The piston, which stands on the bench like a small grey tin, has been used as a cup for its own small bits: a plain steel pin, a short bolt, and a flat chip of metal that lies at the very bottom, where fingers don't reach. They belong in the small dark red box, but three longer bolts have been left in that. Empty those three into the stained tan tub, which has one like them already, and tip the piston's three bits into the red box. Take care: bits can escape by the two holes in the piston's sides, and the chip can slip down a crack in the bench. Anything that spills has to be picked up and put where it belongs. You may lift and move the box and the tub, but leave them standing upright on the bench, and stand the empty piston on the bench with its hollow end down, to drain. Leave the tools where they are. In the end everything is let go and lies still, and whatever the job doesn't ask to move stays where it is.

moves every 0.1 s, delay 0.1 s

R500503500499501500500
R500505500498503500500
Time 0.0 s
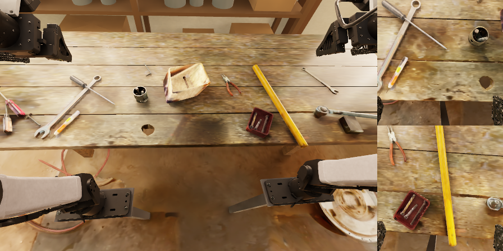C559 R595567347496588547600501506094 L420566334499589546600499504094

R498514498494507500500
R495521498491510500500
R491532497487513501500
R489539496484516502500
R494530497488514501500
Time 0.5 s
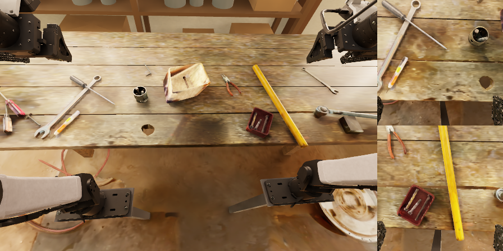C559 R591576346497594535600503499094 L420566334499589546600499504094

R493529497488514501500
R491531497487514501500
R490530497487512501500
R488534497485512502500
R488535497485513503500
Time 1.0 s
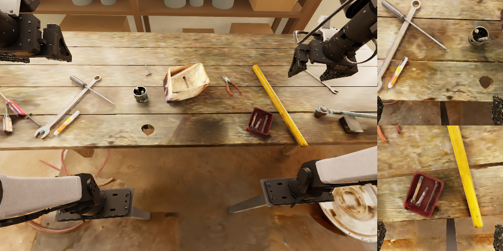C559 R586588345498598518599505486094 L420566334499589546600499504094

R489531496487511503500
R486534496486511505500
R483535496485512506500
R483530496487510507500
R480533495485511508500
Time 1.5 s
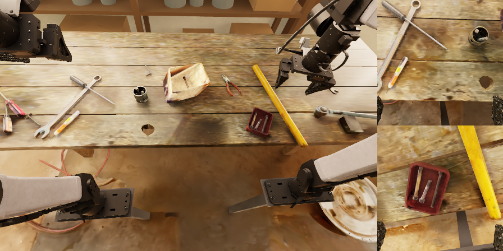C559 R583600344496600502597504474094 L420566334499589546600499504094

R479535495485511510500
R480530494486510509500
R481532494485509509500
R482529494487507509500
R484527493487506509500
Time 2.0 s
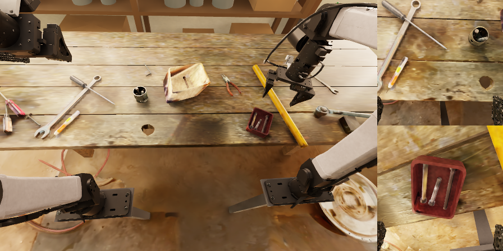C559 R578613344488598488593507463094 L420566334499589546600499504094

R487525492488505508500
R490520492489504507500
R492516492490503506500
R493514491491503505500
R494510491492502504500
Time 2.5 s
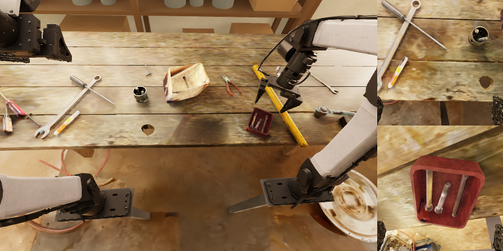C559 R574623344481596478591509460094 L420566334499589546600499504094

R496508490492502504500
R497508490491502503500
R498509490491502503500
R498508490491502503500
R499506490492502503500
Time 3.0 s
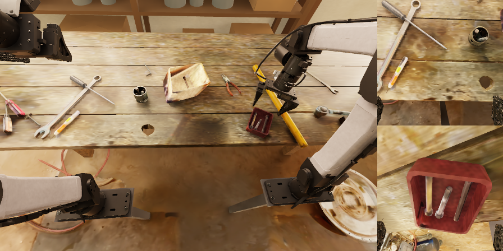C559 R574626344480595475591508459094 L420566334499589546600499504094

R499505489492502503500
R499503489493502503500
R498502489493502503500
R498501489494502502500
R498501490494502502500
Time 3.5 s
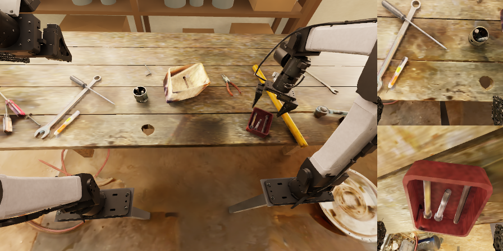C559 R574627344479594474591508458094 L420566334499589546600499504094

R498501490494502502500
R499500491494501502500
R499499491495501502500
R500498492495501501500
R500497493496500500500
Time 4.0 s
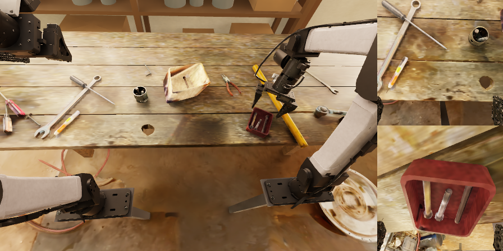C559 R574628343477593472590509457094 L420566334499589546600499504094

R500498495
R500499497
hold
hold
hold
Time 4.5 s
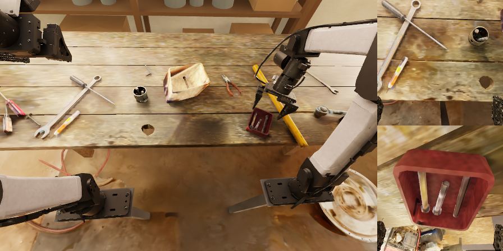C559 R574627341477592468590508456094 L420566334499589546600499504094

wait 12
R500501501
R499503500
R498505500499500500500
R497509499497500500500
R497513498495499500500
R496517498494499500500
R496517499494499500500
R497512501496499500500
R497510503497499500500
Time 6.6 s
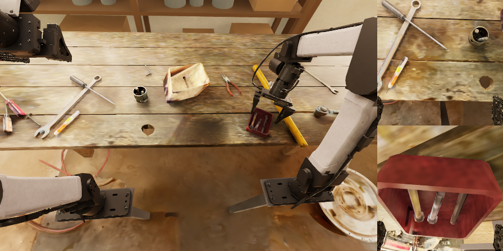C559 R573634339477588459590503456094 L420566334499589546600499504094

R497509505498499500500
R497510504498499500500
R497509502
R498508502498500500500
R498508503498500500500
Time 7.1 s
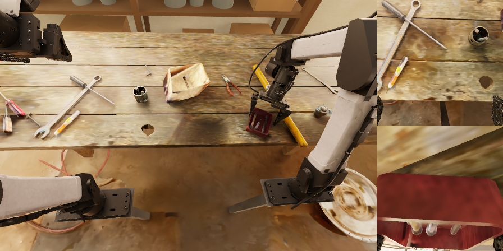C559 R573637339478587455590501457094 L420566334499589546600499504094

R498508503
R498506502
R498504502
R498503502
R498503502
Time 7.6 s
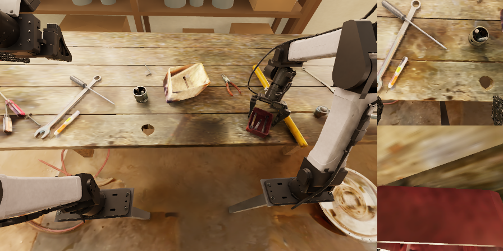C559 R573638339478586454590500457094 L420566334499589546600499504094

R498503502
R498503502
R498503502
R498503502
R498503501
R498502501
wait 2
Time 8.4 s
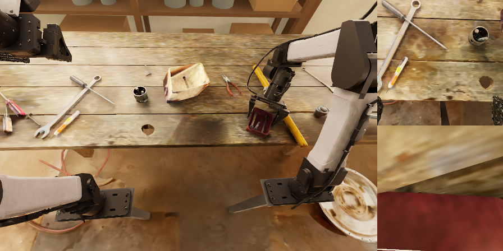C559 R573639340478586454590500457094 L420566334499589546600499504094

hold
hold
R500500499499500500460
R500499499499500500460
R499499500499500501460
R499499500499500501460
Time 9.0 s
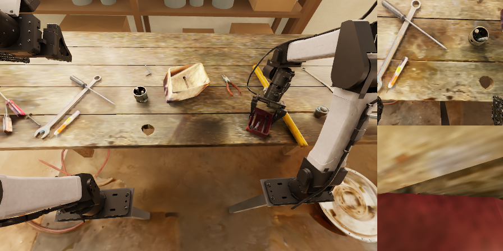C559 R573639340478586454590500457079 L420566334499589546600499504094

R499499500499500501460
R499496498
R499493497498500500490
R499484496
R498475496
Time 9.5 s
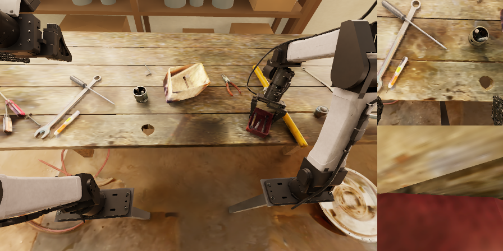C559 R573639340478586454590500457079 L420566334499589546600499504094

R493466501500499498490
R488458503502499496490
R481456510507497494490
R478456514511495492490
R483460513512496492490
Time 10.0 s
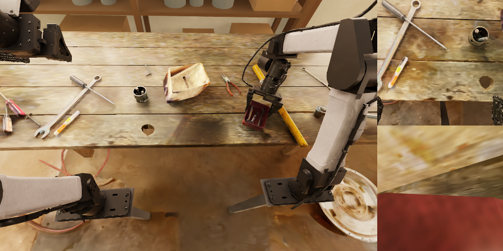C559 R565633346482589459592500461079 L420566334499589546600499504094

R484461515514494491490
R484462517515493491490
R485464518515493491490
R482465520517491492490
R482467521517491492490
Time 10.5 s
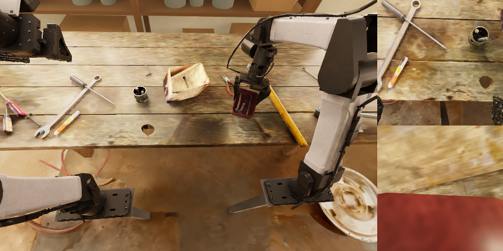C559 R554625354490596473596501471079 L420566334499589546600499504094

R485470520516491492490
R483471523517491493490
R482475524517490492490
R484479524515491492490
R482480526516490493490
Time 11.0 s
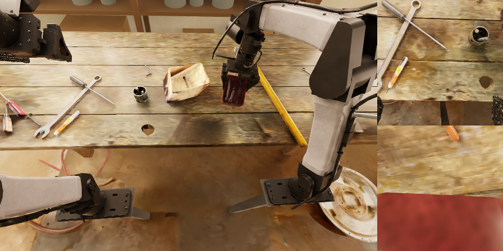C559 R543617362496599490599503483079 L420566334499589546600499504094

R482480528517490494490
R484479527518490494490
R481477530519489495490
R478475533521488496490
R478476535521488497490
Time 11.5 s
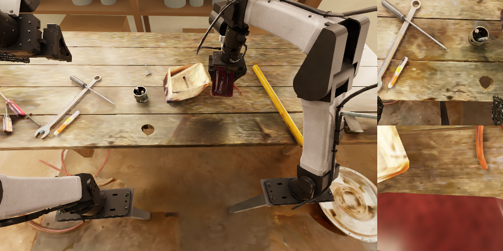C559 R531612370498600506600502497079 L420566334499589546600499504094

R477476536522488498490
R474475540524488499490
R475475541524489500490
R471474544526489501490
R468473547528489503490
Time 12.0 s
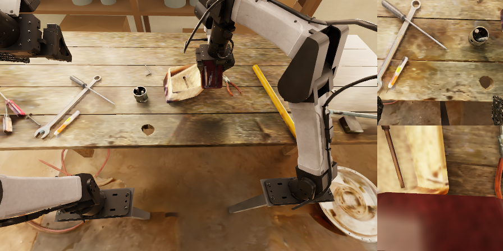C559 R521609376497598519599501510079 L420566334499589546600499504094

R469473546527490504490
R469474545527490504490
R471474543526491505490
R473474542526492505490
R475473539524494505490
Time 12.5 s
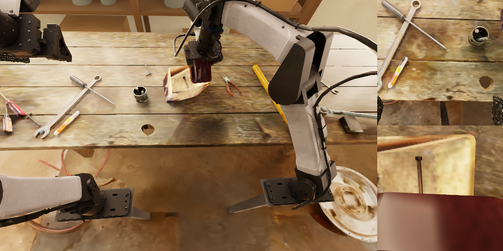C559 R510608384489593534597503524079 L420566334499589546600499504094

R482474535521496504490
R485478532519497503490
R486477531519497503490
R485474531520498504490
R485474530519498504490
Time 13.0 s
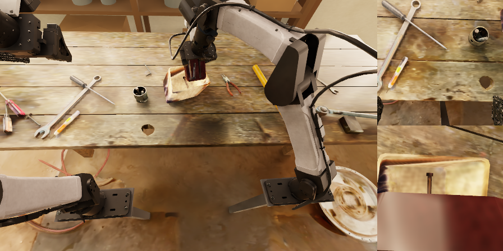C559 R506610388486591538596502529079 L420566334499589546600499504094

R485476529519498504490
R487480527517498503490
R488481526517498503490
R491482524515499502490
R493482523514500502490
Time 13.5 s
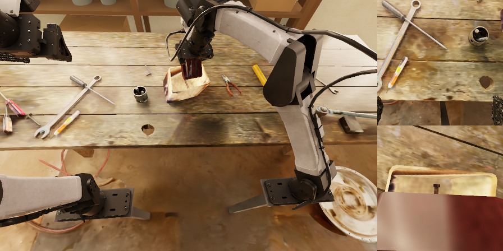C559 R503609390483589542594503533079 L420566334499589546600499504094

R495480522514501502490
R495477522515501502490
R495475522515501503490
R495476522515501503490
R496477520513501503490
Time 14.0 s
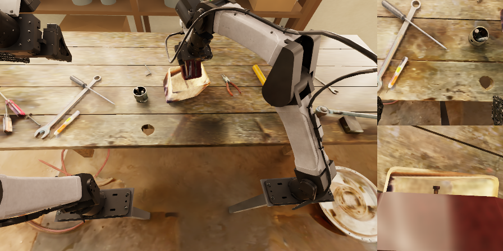C559 R502610391484588544594501533079 L420566334499589546600499504094

R496477516511501503490
R496478513509501504490
R495480509507500504490
R496482506505500504490
R498485503503500503490
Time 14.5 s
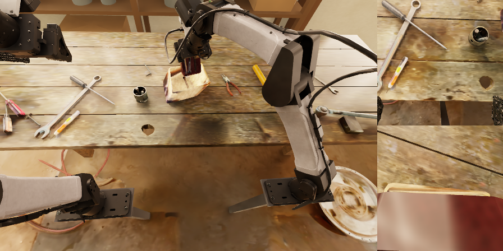C559 R502609395484584551594499533079 L420566334499589546600499504094

R499486501502500503490
R499487500
R500488500
R499490500
R499495500
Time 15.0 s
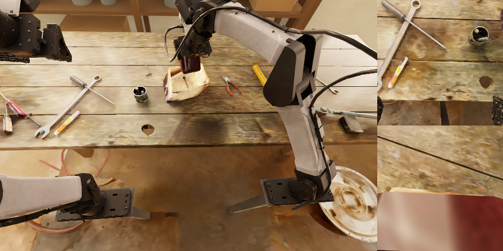C559 R501606395482583553594499533079 L420566334499589546600499504094

hold
R499503500
R499503500
R499503500
R500503500
R500503500
R499503500
R499503499
R496501504502501501490
R495499508505501503490
R492497515512503506490
R491497520517505508490
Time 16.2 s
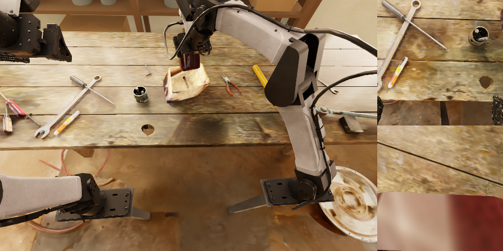C559 R500604397479580556594501533079 L420566334499589546600499504094

R493501520522506508490
R492497523527508510490
R494499519528507510490
R495500516528506510490
R498499511527505509490
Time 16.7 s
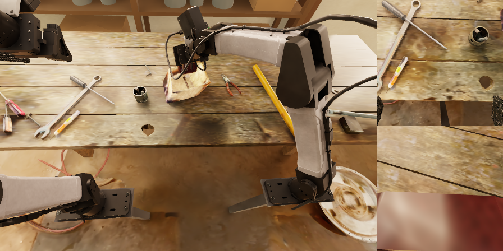C559 R499613400478568570596501530079 L420566334499589546600499504094

R500496509525504507490
R500485507525504507490
R500476505525503507490
R502471502525503507490
R503469499524503507490
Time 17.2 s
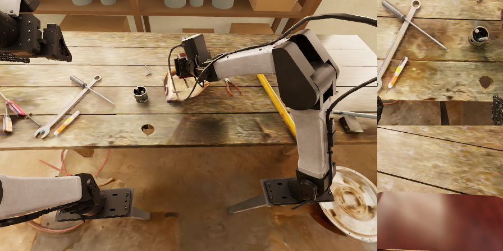C559 R499619400475549583596501528079 L420566334499589546600499504094

R503470497524503507490
R504472495524503507490
R505475493524503507490
R506479492523503507490
R506481491522504507490
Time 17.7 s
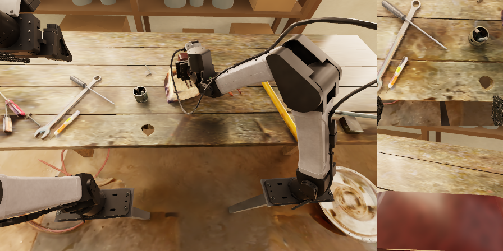C559 R500615398472527592596501529079 L420566334499589546600499504094

R507486490521504506490
R509494488519505504490
R511505486517506502490
R512514485514508499490
R512521484512509497490
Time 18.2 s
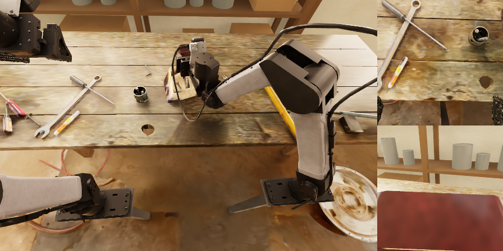C559 R500601396474497597596505526079 L420566334499589546600499504094

R511521484510509495490
R510517484509508495490
R508516487506507495490
R506519489503505494490
R504528492499504493490
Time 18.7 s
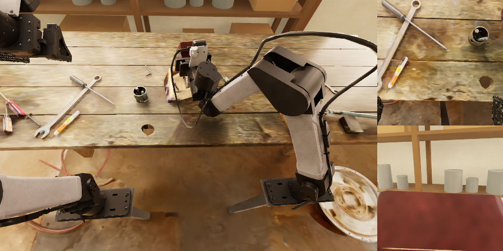C559 R501594392481481596598505521079 L420566334499589546600499504094

R503535494497503492490
R502538496495502492490
R502540496494502491490
R501542497494501491490
R501542497494501491490
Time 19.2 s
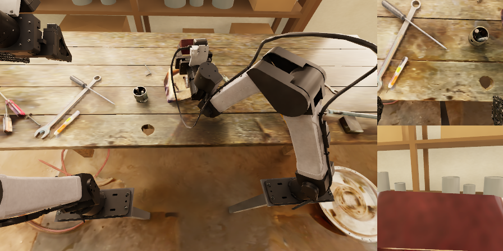C559 R502592391483477596598505519079 L420566334499589546600499504094

R500539497494501492490
R501527498495501494490
R501510499498500497490
hold
hold
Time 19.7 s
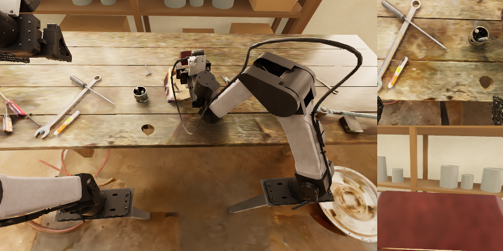C559 R502603390482483597598499518079 L420566334499589546600499504094

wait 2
R502501500498502500490
R503503500496503499490
R507507497491506498490
R510510493486509497490
R513507486482512497490
R515498482480515499490
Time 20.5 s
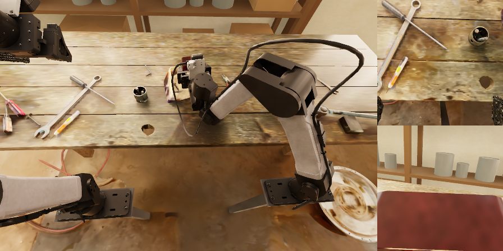C559 R504610389487495599599493513079 L420566334499589546600499504094

R517492479480516501490
R520495476478518501490
R523500475478518501490
R523501475479518500490
R522495477481517502490
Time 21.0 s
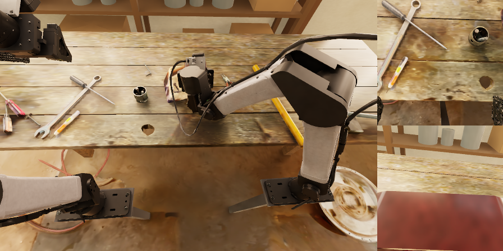C559 R508610380502521598600492499079 L420566334499589546600499504094

R522488477483517503490
R522485476483518503490
R523485474483518503490
R523484473483519504490
R524484471482519504490
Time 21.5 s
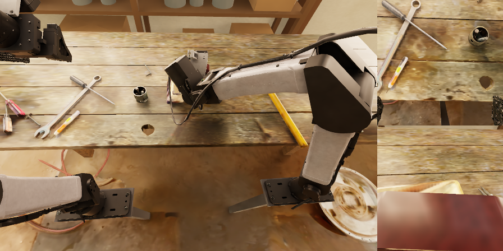C559 R512610373518545588598495483079 L420566334499589546600499504094

R521485471480519505490
R519492470479519506490
R517504469477519505490
R518518468474518504490
R518524468473518503490
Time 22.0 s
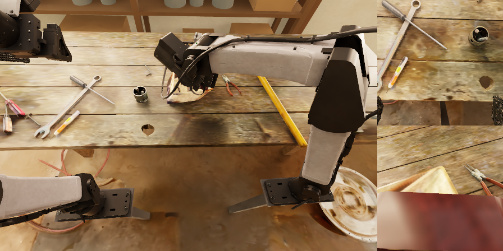C559 R513603367525564573593504464079 L420566334499589546600499504094

R517523469473518504490
R515519471475518506490
R516518474475519507490
R516517475476519508490
R514517476476519509490
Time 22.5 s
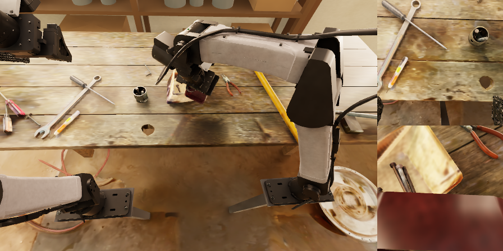C559 R512609360525582551586505450079 L420566334499589546600499504094

R511517476476518510490
R509517477477518510490
R506516478477518511490
R504516478477518512490
R502515479478518514490
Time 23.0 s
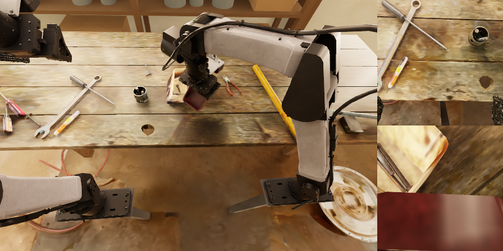C559 R513615356516595527575506434079 L420566334499589546600499504094

R501515479478518514490
R500516480479517515490
R498515481480517517490
R495512483482517519490
R492505485484518521490
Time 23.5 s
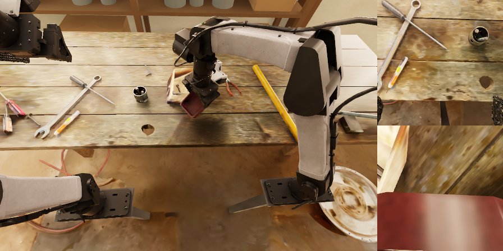C559 R512625351499600501559502419079 L420566334499589546600499504094

R489498488486518524490
R486491490487517526490
R485489491488516527490
R485491492489515527490
R487494491490513524490
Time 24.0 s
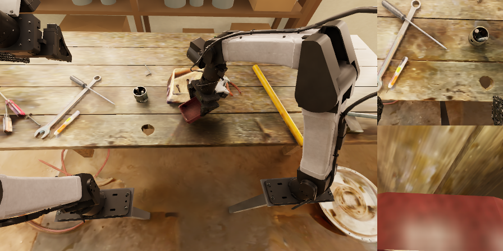C559 R511631349476597490544502410079 L420566334499589546600499504094

R489495491490512523490
R490495493492510519490
R493496494493508516490
R493490497496506512490
R494490497497504509490
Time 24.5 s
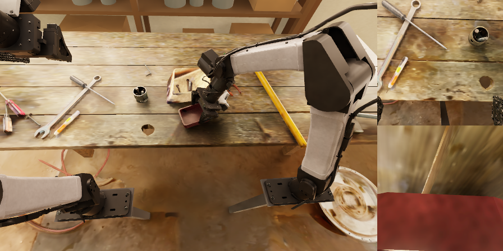C559 R510638345458589485534501406079 L420566334499589546600499504094

R495490498497503506490
R497493496496503505490
R499496495496503504490
R501499493494503503490
R502501492494502502490
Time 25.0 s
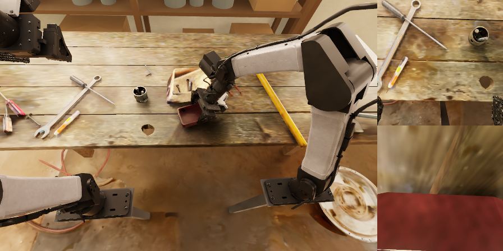C559 R509638346454588487533503406079 L420566334499589546600499504094

R502500492495502501490
R502503491495502500490
R503504491495502499490
R503504492495502499490
R504504492495502499490
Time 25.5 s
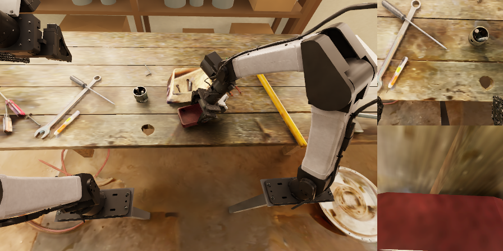C559 R509639346452587486532503405079 L420566334499589546600499504094

R504504492495502499490
R504504492495502498490
R504504492495502498490
R504503492495502498490
R503503493495502498490
R503503493495502498490
R503503493496502498490
R503503494497501499490
